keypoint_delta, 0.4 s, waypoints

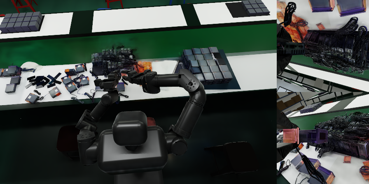R -136 990 689, -65 52 55, 14 80 -59, 28. L -175 1019 718, 22 56 80, -14 -79 60, 28. Camera 1232, -2 88 48, 100 2 0

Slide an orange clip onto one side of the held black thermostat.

R504510513497502494495494500 L500500500503522484496478516
